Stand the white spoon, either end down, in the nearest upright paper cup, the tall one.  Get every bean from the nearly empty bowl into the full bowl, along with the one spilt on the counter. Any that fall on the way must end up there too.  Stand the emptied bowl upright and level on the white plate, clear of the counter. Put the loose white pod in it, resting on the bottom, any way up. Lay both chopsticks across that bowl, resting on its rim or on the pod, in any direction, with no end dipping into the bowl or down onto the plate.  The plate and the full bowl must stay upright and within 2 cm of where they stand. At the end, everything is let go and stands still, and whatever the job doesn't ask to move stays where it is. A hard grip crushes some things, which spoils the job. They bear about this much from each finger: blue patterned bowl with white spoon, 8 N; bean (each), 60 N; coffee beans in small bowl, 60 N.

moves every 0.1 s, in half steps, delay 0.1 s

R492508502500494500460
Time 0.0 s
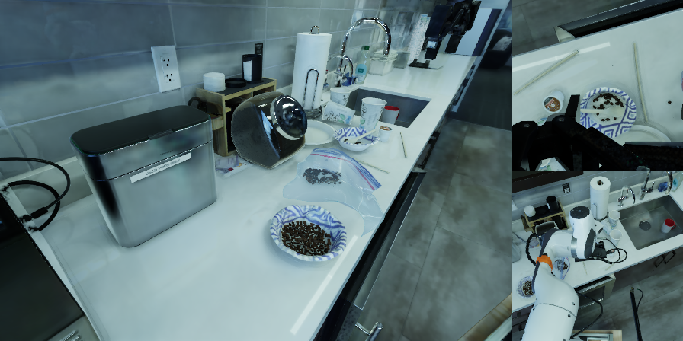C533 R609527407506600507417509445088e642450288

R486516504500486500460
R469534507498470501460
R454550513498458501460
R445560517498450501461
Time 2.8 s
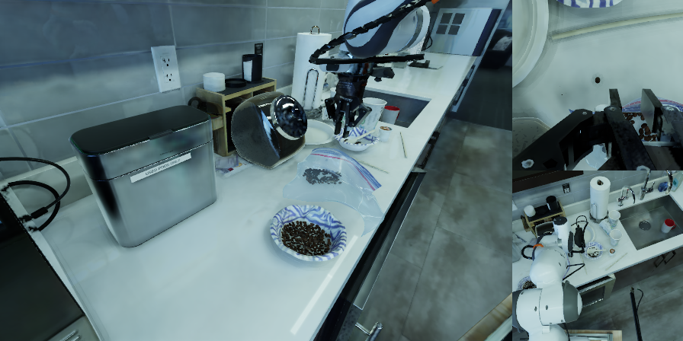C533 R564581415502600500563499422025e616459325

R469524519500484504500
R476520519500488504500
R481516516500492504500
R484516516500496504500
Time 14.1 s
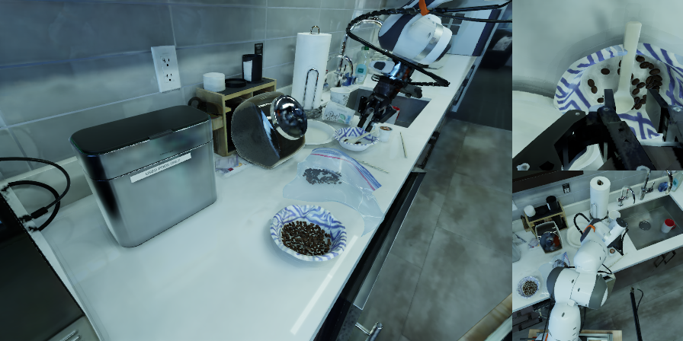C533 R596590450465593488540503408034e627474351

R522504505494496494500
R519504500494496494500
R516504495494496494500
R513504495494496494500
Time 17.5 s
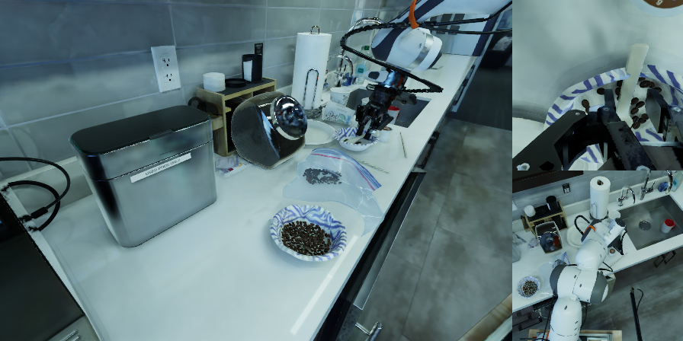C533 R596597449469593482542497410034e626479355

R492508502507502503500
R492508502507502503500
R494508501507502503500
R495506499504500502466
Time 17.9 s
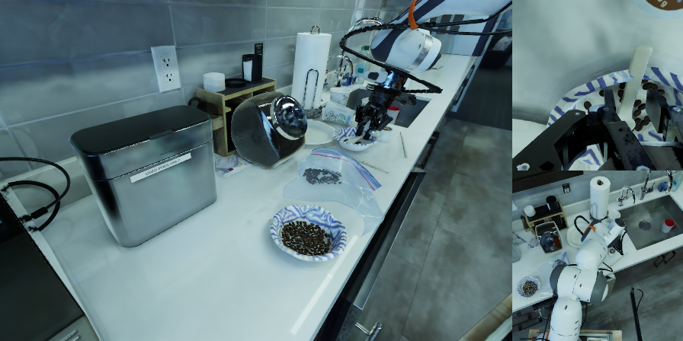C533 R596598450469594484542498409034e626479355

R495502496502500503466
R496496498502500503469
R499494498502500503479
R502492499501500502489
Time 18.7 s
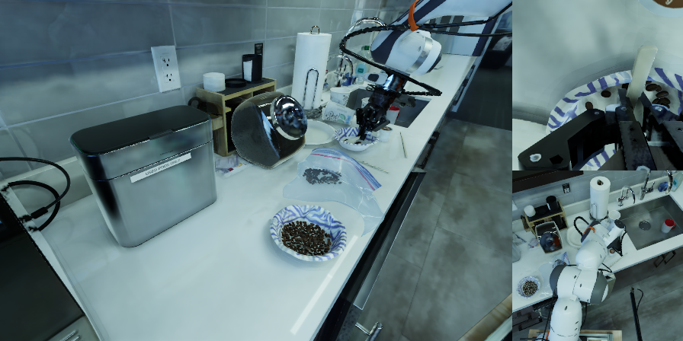C533 R596599449467593485542500409010e626479355

hold
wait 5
R501486502
R501470502
R508438509502502492490
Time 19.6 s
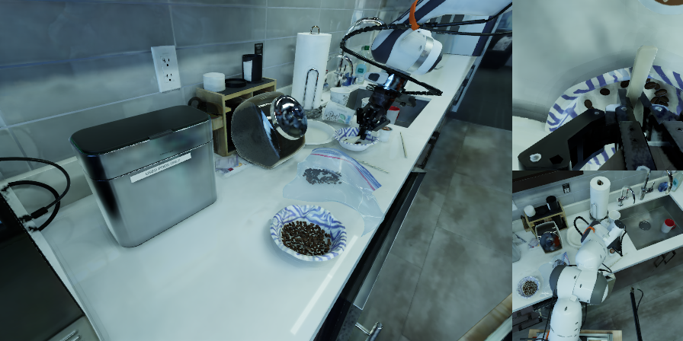C533 R595598449467593486542501409010e626477354

R516408516504504484490
R532398525506506468490
R543396533508506458490
R547402539510508450490
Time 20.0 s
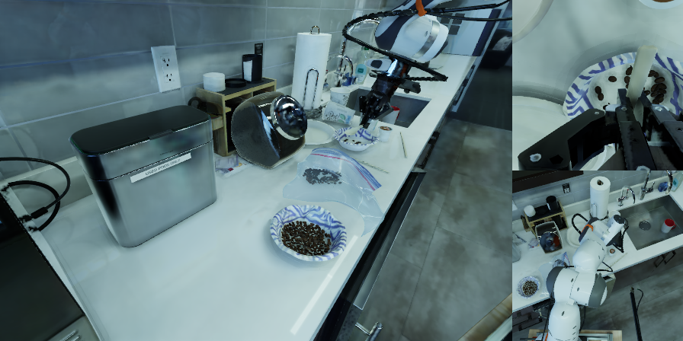C533 R598587453473596491541503409010e626474351

R549410543510510447490
R551416546509510445490
R552420548511512444490
R554418551511512444490
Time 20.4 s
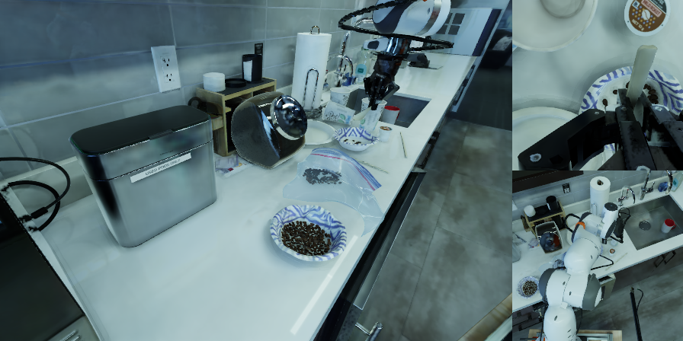C533 R604573459495600499540501408010e623471346

R556416555514514445490
R557416559515514444490
R557418564515514444490
R552434571515514444490
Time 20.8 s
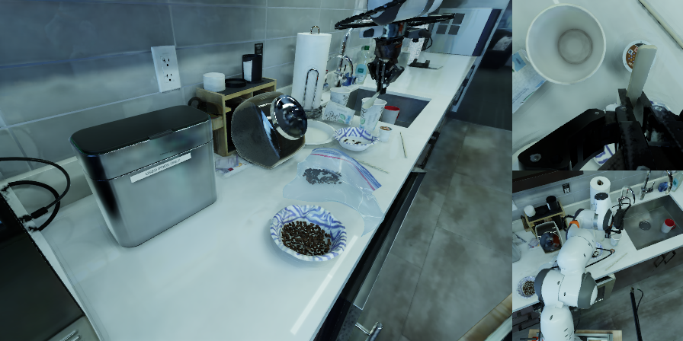C533 R611561466519598507537500407010e619471345

R548450576516514446490
R537470569513514455490
R532482565513514460490
R527486561511512463490
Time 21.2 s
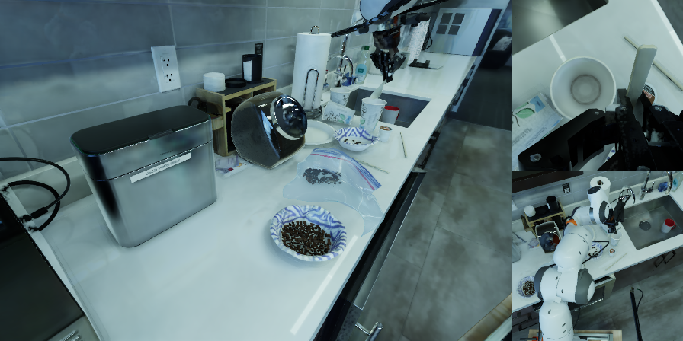C533 R617554473537592513534499406010e615474348

R526486555510512466490
R520486549509510469490
R517484544509510472490
R513484537509510476490
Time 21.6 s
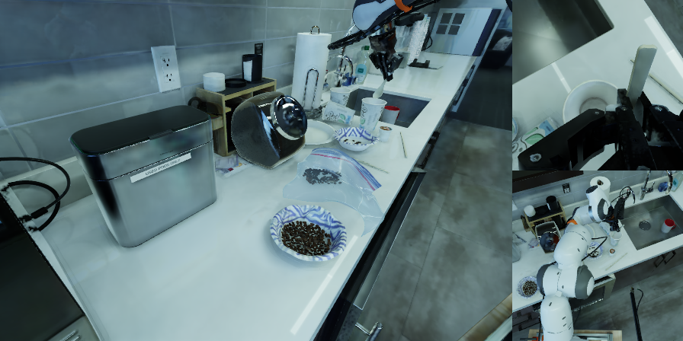C533 R620554479547587515532499405010e613480352

R511482533509510476490
R511482531509510476490
R511482531509508476490
R508484528508508479490
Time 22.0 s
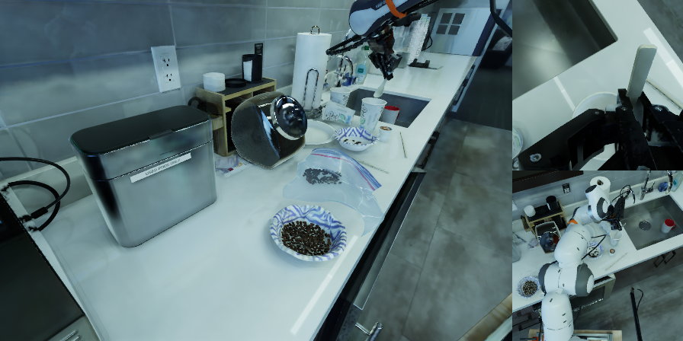C533 R622553482551584516531499405010e611483354

R506486522508508481490
R503486517506508483490
R503484512507508484490
R502484511505508485490
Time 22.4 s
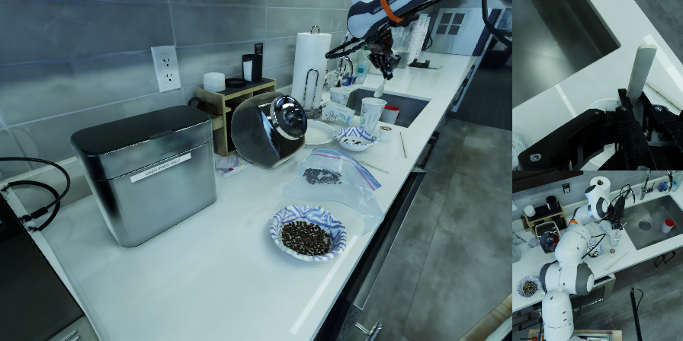C533 R623554484554583517531499405010e611485356

R502484511505508485490
R497484511504506488490
R494486513505504492490
R496488512505502497490
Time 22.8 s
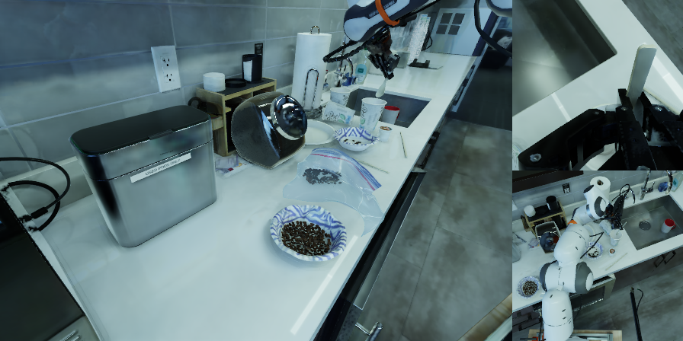C533 R623553484558580516528498404010e609487357

R500490507
R504492502
R503496498
hold
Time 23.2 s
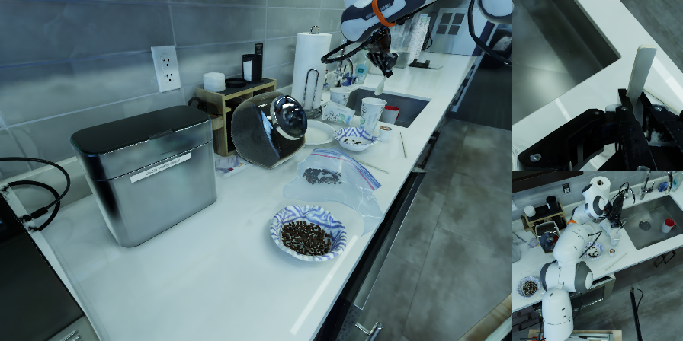C533 R623552485560578517527500404010e608489357

R500502496
R500502496
R500502496
R500502496
R500502496
R500502496
R500502496
R500502496
R498502497
R498502497
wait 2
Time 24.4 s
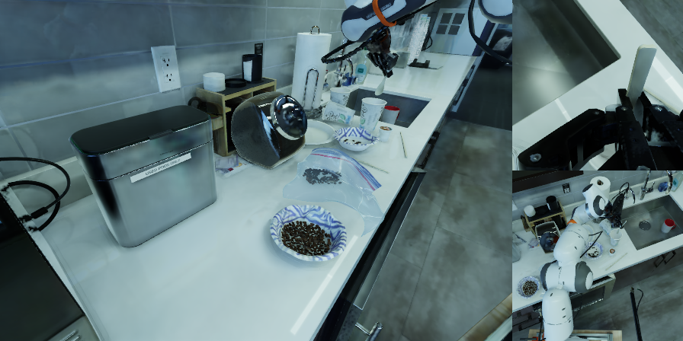C533 R623552485560579517527500404010e609489357

hold
hold
hold
hold
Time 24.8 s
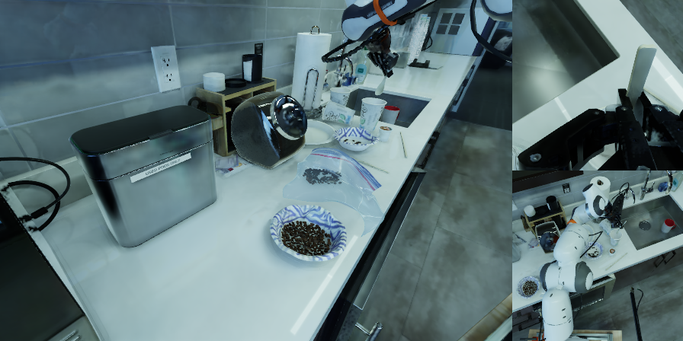C533 R623551485559579516527500404010e609488357

hold
R498518501
R496534500
R492558502
R490576503
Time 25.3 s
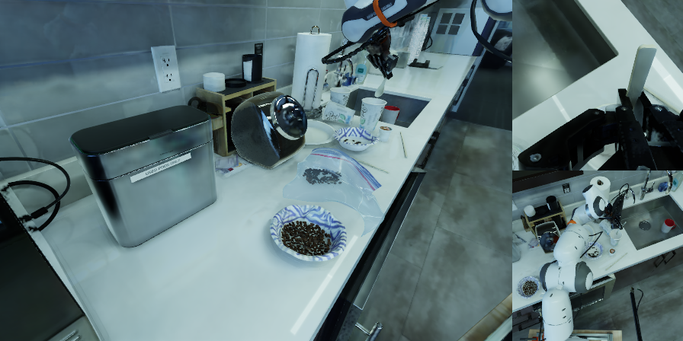C533 R623554484559579516527499404010e609488357

R489588504
R491590508
R495570510
R497558514504500495490
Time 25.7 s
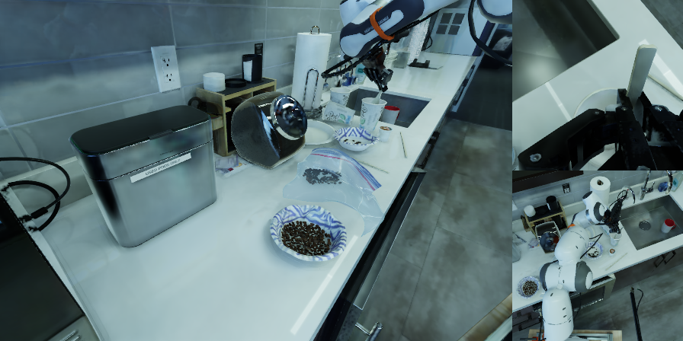C533 R621567483558580515528498404010e608490358

R498546515504500495490
R498532515507500496490
R500530516507500496490
R502528515507500496490
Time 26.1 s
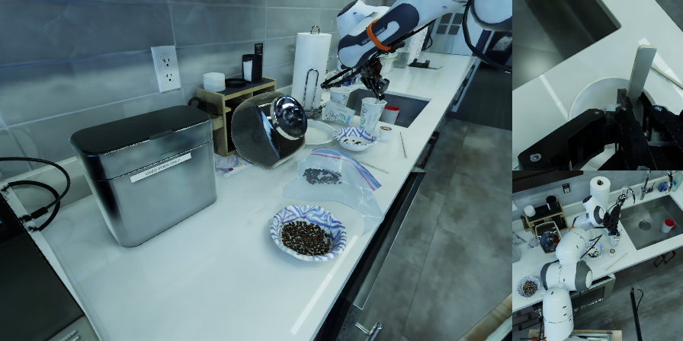C533 R620573482558580515528498404010e607492359

R502528515506500494490
R502524515506500494490
R500524516506500494490
R501524518506498494490
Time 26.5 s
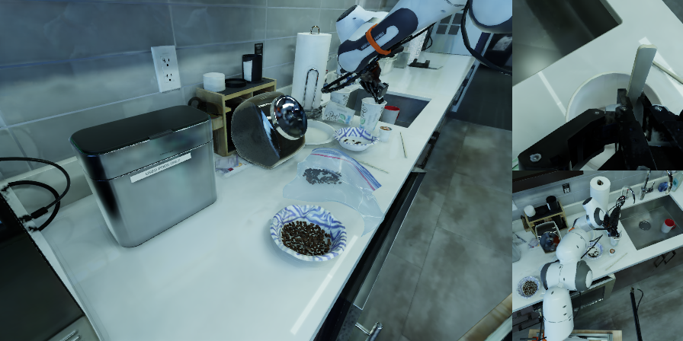C533 R620576482558580515527498404010e607492359

R503524517504498495490
R503524517504500495490
R503518517505500497490
R501512518507500496490
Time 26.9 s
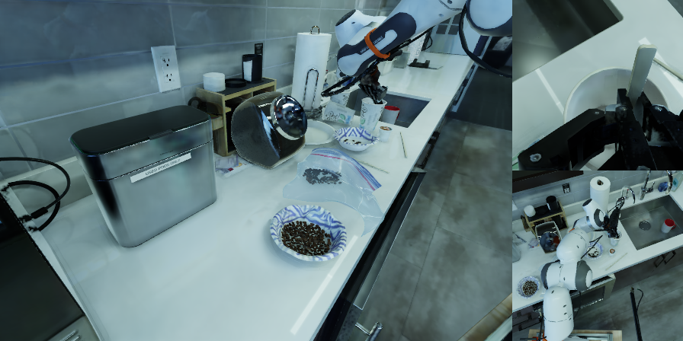C533 R620578482558580515528497404010e607493359

R501508518507500496490
R503506517507500496490
R503506517505500497490
R503506517504500495490
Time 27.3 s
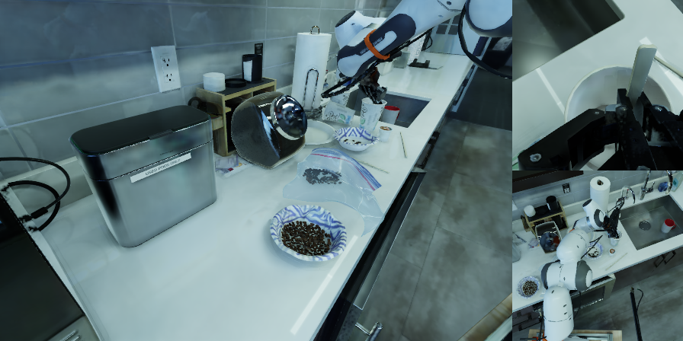C533 R620579483558580515528498404010e607494360

R504506514504500495490
R503504512
R502500511
R501496509
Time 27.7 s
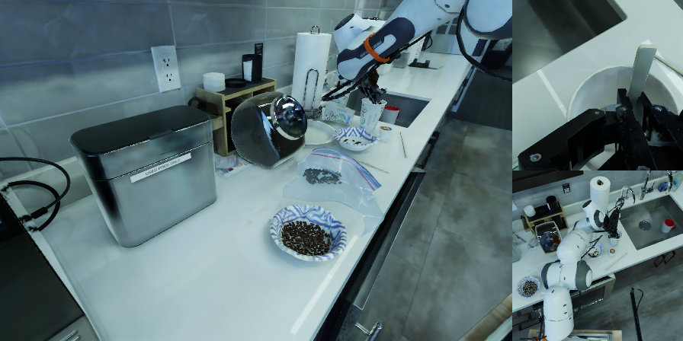C533 R620580483559579516528499404010e607494360

R501494509
R500494504
hold
hold
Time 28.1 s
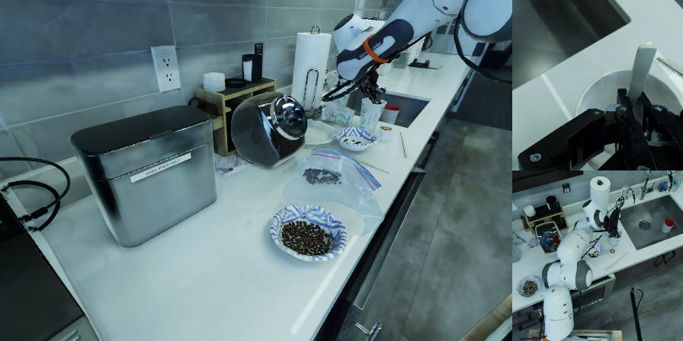C533 R621580485559579517528500404010e606495360

R500500496
R500500496
R500500496
R500500496
R500500496
R500500496
R500500496
R500500496
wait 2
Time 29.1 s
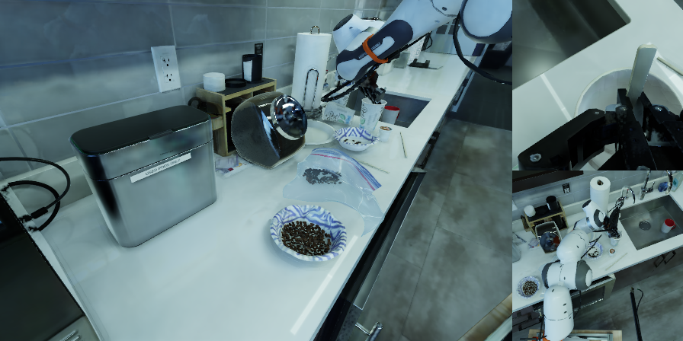C533 R621580484560578517528500404010e606496360

R500500500498500501514
R500500500498500501510
R500500500500500500509
hold
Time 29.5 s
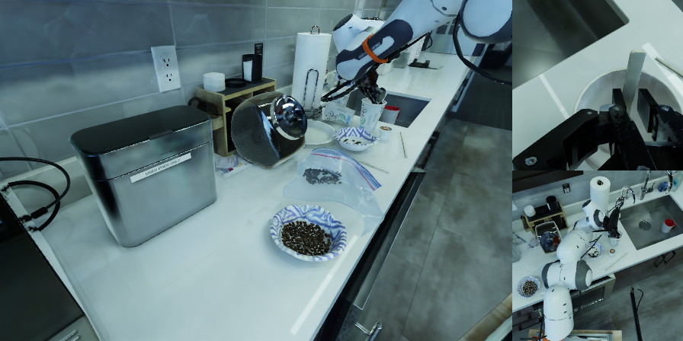C533 R621579484560578517528499404020e606496360

hold
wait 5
R492486498
R484472496
R465448488
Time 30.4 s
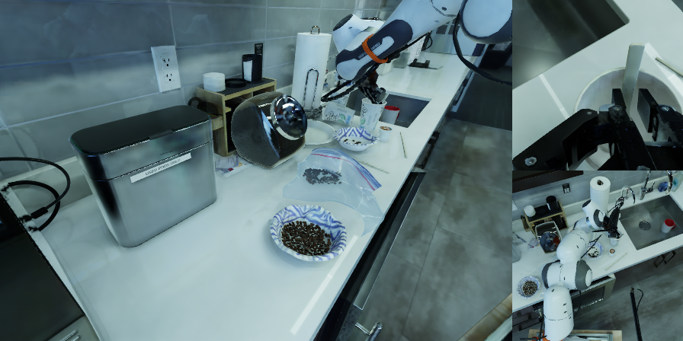C533 R620579484560578517528500404020e606495360

R451428480501502502500
R439436457511508507500
R435452439521516511500
R456474438519516512500
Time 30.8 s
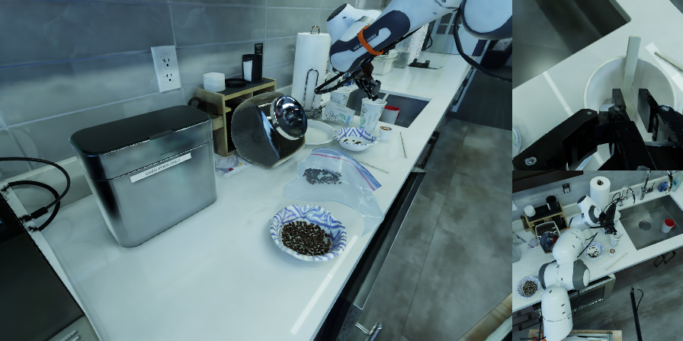C533 R613572484560578519527503404020e604493358

R461496423524520513500
R462510418531522516500
R474510429526518512500
R469512421529520513500
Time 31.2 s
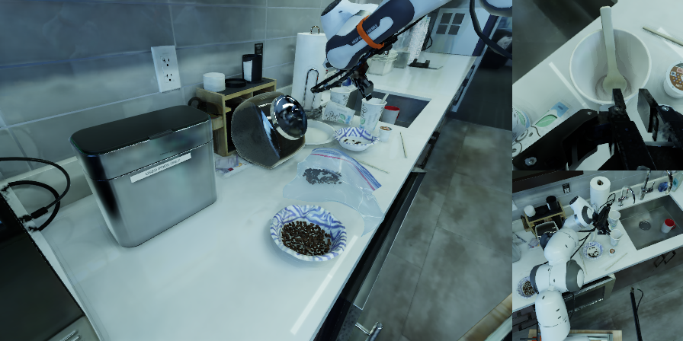C533 R605570476557579522516515403020e601486351

R463510415535522516500
R474506429529516513500
R469508421532518514500
R464508417535520516500
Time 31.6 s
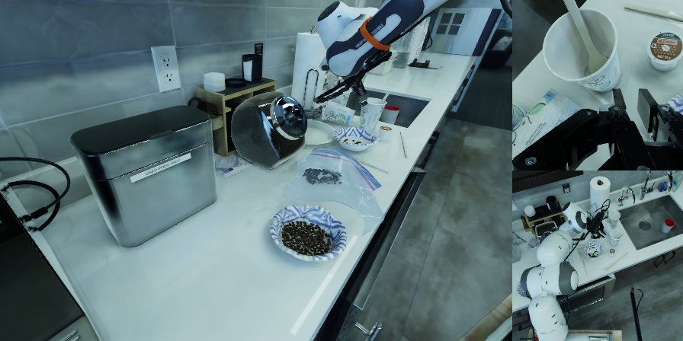C533 R598573467556578528504531405020e599479344

R473506432529514513500
R465510423531516516500
R460512419536520518500
R473508432528514516500
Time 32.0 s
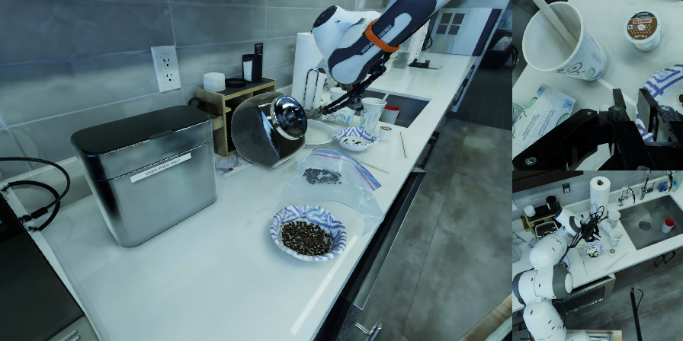C533 R592574460555576534492546412020e598474338

R465510423530516515500
R460510419534518517500
R470508434528514516500
R465512426531514516500
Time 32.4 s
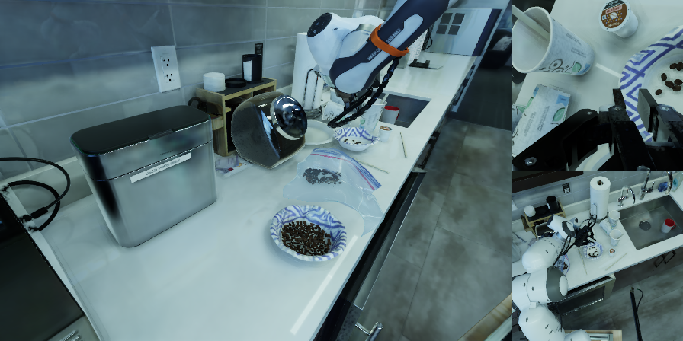C533 R587576452556573539482556419020e597472333

R460512421535518519500
R470510434526512517500
R463512427529514517500
R460512421532516518500
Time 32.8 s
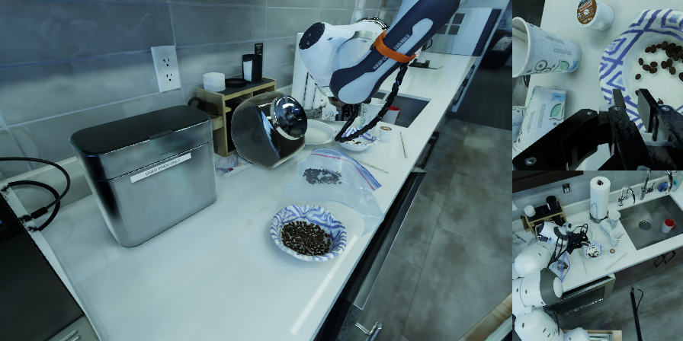C533 R581578445556570544472567431020e595470327

R470508434526512517500
R466520427528514516500
R471524429528516516500
R480522440524514513500
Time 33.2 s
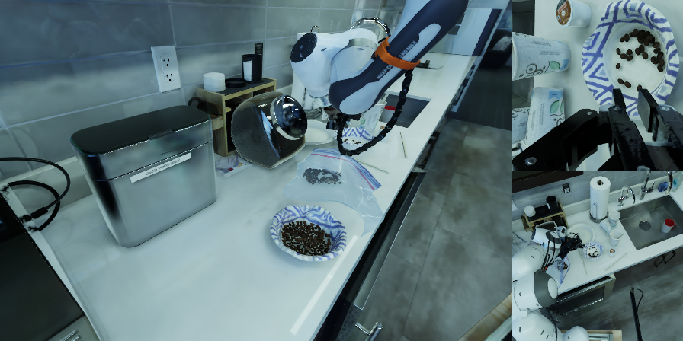C533 R574580437555567549461573444020e593469323

R494532455517508509500
R505536474512504504500
R513540487508502502500
R512542493507500503500
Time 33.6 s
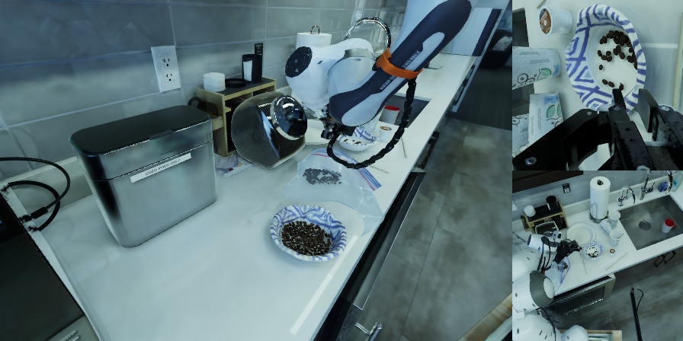C533 R572584431556565551455576453020e591469321

R506538494505498504500
R504534495505498504500
R502530496503496505500
R503528498502496503500
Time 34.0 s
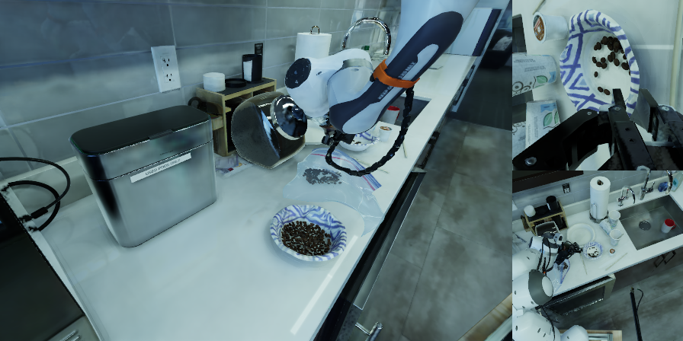C533 R573588431557564551455577455020e589471322

R502528499502494503500
R503528501502494503500
R502526499503494505500
R502522499501496506500
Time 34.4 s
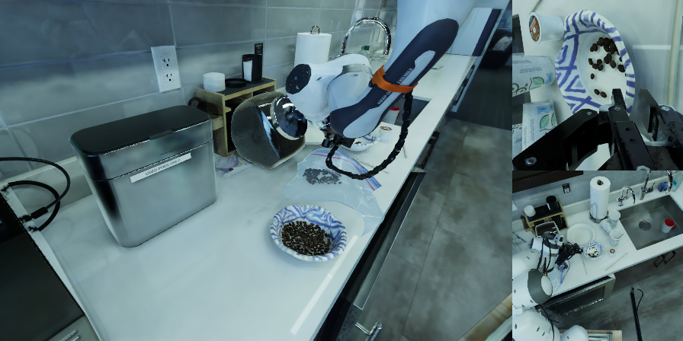C533 R574591432557563552455577455020e588472322

R501516497500496504500
R500514496500496504500
R497512495500496504500
R497512495500496504500
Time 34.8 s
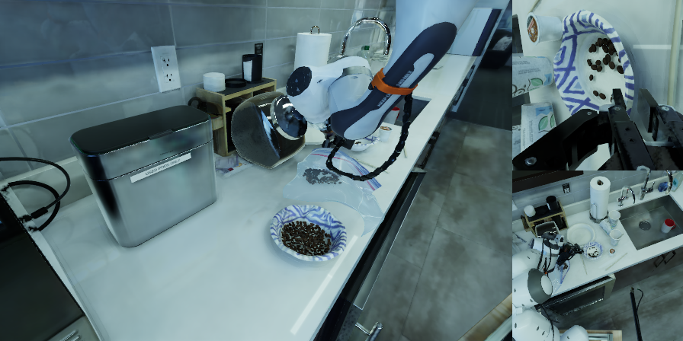C533 R574592432557563552455577456020e587473323

R499512494
R500510493
R500506493
R500500496
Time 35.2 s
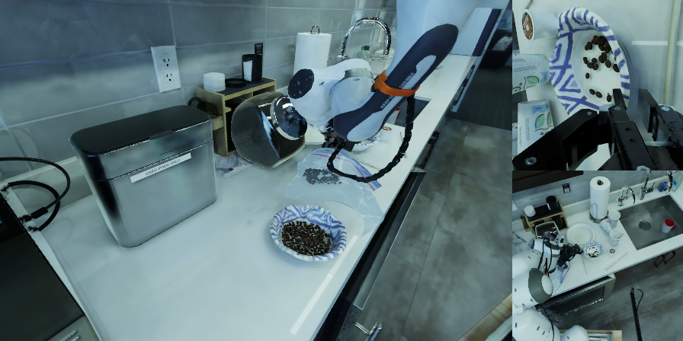C533 R574593432556564553454577455020e587473323

R500496496
R500496496
R500496496
R501496497
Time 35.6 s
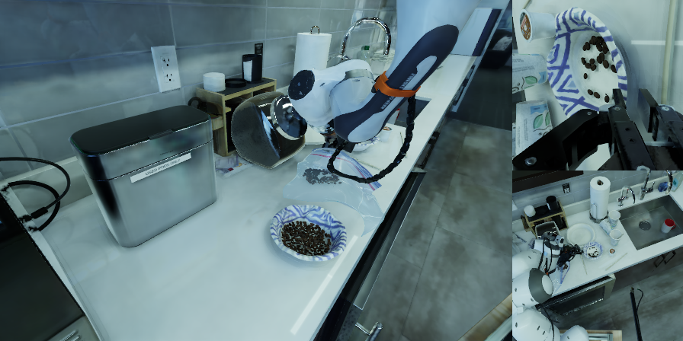C533 R574594432555564553454577455020e587473323

R501496497
R501496497
hold
hold
